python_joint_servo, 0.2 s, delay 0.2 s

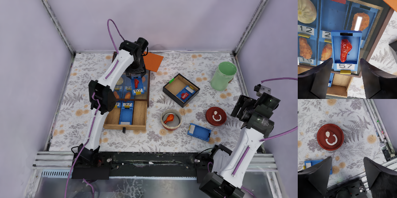R joints -36 44 53 -56 -7 -8, 175 -410 216, 63 -29 -72, -42 -91 0, 64. L joints -27 137 142 -81 -11 -38, 436 96 153, 31 8 -95, 21 -98 -1, 55. Camera -174 -3 966, 49 3 -87, 1 -100 -2
right.servo_j([-0.627, 0.762, 0.927, -0.977, -0.130, -0.134])
right.gripper.move(0.064)
left.servo_j([-0.477, 2.392, 2.477, -1.415, -0.198, -0.664])
left.gripper.move(0.055)

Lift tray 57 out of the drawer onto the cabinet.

left.servo_j([-0.471, 2.442, 2.571, -1.503, -0.156, -0.652])
left.gripper.move(0.056)
